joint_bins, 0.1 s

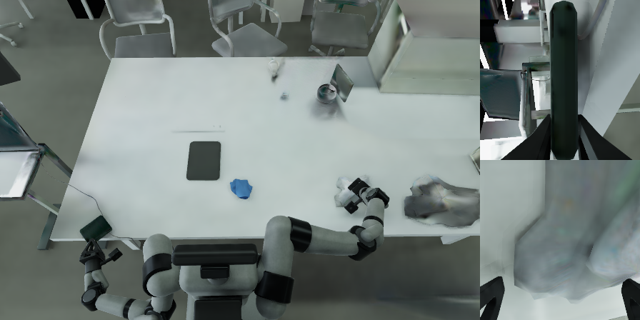R joints -13 71 -14 -64 -78 -34 -11, 394 -641 28, 44 -26 -86, 72 67 17, 89. L joints 36 9 72 -92 -72 -57 11, 195 555 19, 94 31 -14, -13 -4 -99, 19. Camera -139 -42 1193, 53 -2 -85, -3 -100 1

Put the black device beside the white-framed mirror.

128 128 128 128 128 128 128 255 128 127 130 125 131 126 123 0
